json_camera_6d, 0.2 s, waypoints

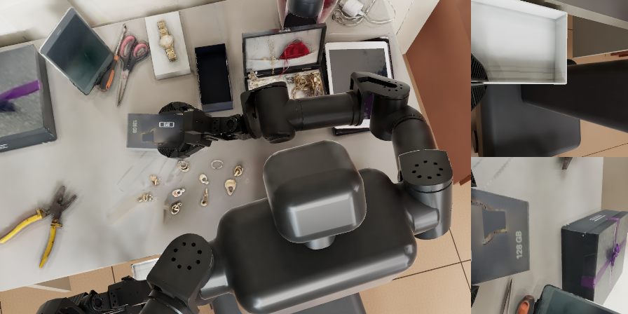R -193 -63 1498, -88 4 47, 2 -99 12, 86. L -183 336 1465, 60 7 80, 22 94 -25, 2. Camera 1497, 0 -26 -97
{"right": {"position": [-0.193, -0.063, 1.498], "rotation": [-0.471, -0.118, -0.874, 0.022, -0.992, 0.122], "gripper": 0.086}, "left": {"position": [-0.183, 0.336, 1.465], "rotation": [0.770, -0.328, -0.548, 0.221, 0.942, -0.253], "gripper": 0.002}}

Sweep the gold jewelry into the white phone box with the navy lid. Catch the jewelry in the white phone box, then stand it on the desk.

{"right": {"position": [-0.193, -0.063, 1.498], "rotation": [-0.472, -0.125, -0.873, 0.023, -0.991, 0.129], "gripper": 0.046}, "left": {"position": [-0.179, 0.337, 1.472], "rotation": [0.768, -0.331, -0.549, 0.222, 0.941, -0.257], "gripper": 0.000}}
